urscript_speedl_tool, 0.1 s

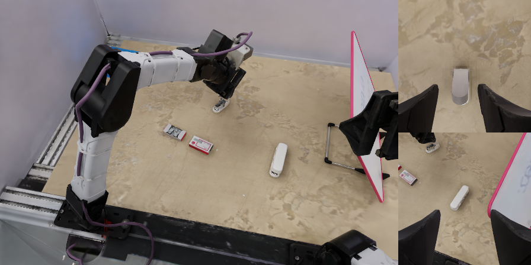R 281 352 250, -14 43 89, 99 0 16, 61. L 87 626 577, 49 72 49, 70 2 -72, 50. Camera 711, 0 84 54, 100 0 0

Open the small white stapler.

speedl(in_tool([0.000, 0.000, 0.000, 0.00, 0.00, 0.00]), a=5) # right
rq_move(77) # right
speedl(in_tool([-0.023, 0.007, -0.012, 0.03, 0.77, 0.01]), a=5) # left
rq_move(110) # left
